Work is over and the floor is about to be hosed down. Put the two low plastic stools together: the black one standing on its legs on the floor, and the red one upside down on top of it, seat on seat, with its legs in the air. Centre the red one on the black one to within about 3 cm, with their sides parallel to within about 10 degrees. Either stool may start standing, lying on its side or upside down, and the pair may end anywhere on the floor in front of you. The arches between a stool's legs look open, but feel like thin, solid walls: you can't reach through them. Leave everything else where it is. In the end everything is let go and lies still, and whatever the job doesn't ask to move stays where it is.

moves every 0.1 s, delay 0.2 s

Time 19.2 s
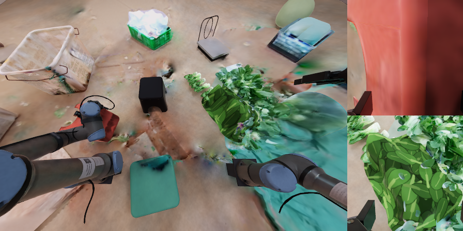C566 R644584321502587550600500497087 L348666313433573513572569487088

L513509497
L512509497
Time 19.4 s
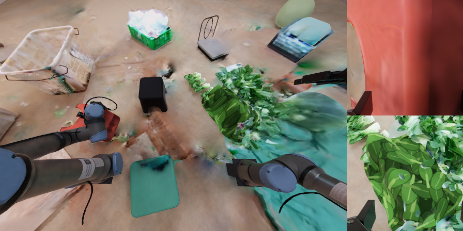C566 R644584321502587550600500497087 L351667312432572513571569487088

L513508497499500497500
L514506496499500494500
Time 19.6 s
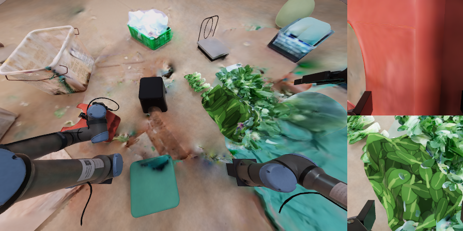C566 R644584321502587550600500497087 L353669312432572513571569487088

L516504497498500492500
L516504497498500492500
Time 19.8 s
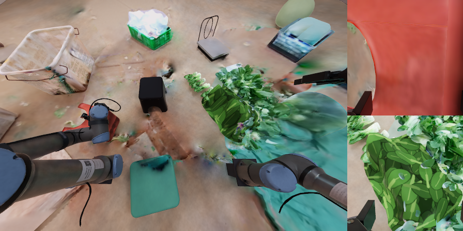C566 R644584321502587550600500497087 L356670311433574512572568487088

L515503498498500493500
L514483497500500496500
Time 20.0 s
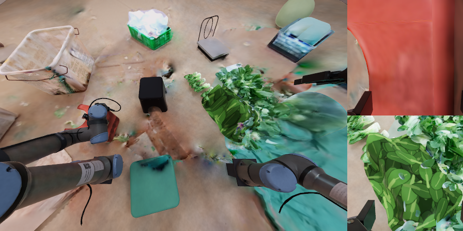C566 R644584321502587550600500497087 L358671310437577512576564486088

L514461498
L514445498
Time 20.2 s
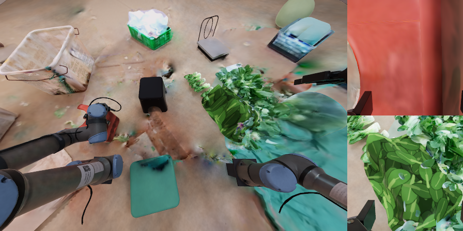C566 R644584321502587550600500497087 L361671310441580511578560485088

L514446498
L504445500499500496500
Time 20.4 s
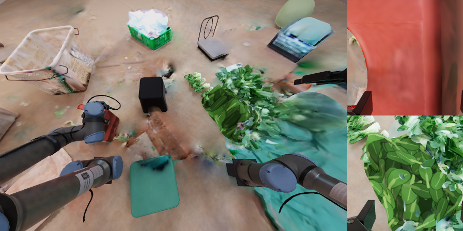C566 R644584321502587550600500497087 L364663309441580511579560486088

L494442502498500492500
L481448503497500485500
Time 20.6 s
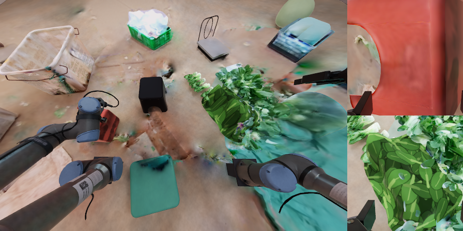C566 R644584321502587550600500497087 L366653309441580511579560485088

L477455504496500481500
L474464504496500479500
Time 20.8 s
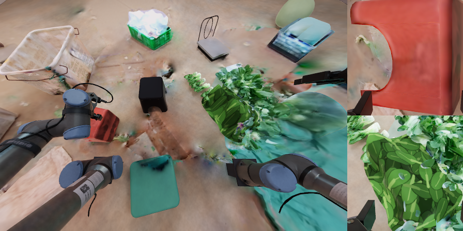C566 R644584321502587550600500497087 L365643309447584510582554485088

L475465505496500479500
L475468504496500479500
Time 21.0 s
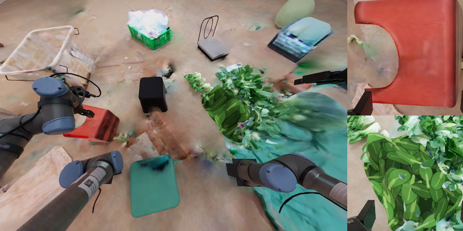C566 R644584321502587550600500497087 L360635310457590508589543483088

L475469505496500478500
L475471505496500478500
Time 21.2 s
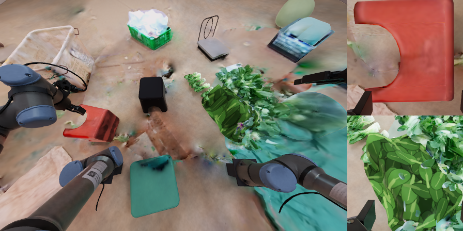C566 R644584321502587550600500497087 L356629311470595506593531483088

L474472505496500478500
L483482503497500486500
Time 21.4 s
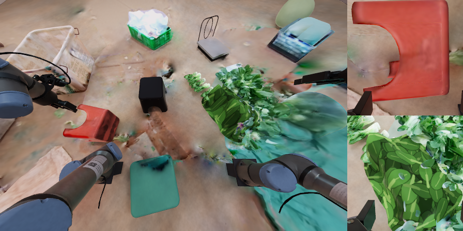C566 R644584321502587550600500497087 L352623312483598503597517482088

L492493501499500494500
hold
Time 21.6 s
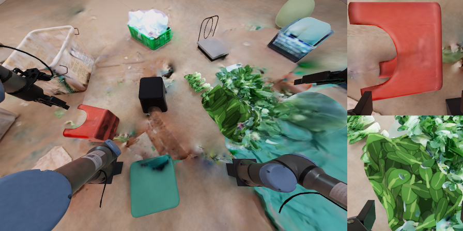C566 R644584321502587550600500497087 L347618313496600501598504482088

hold
hold
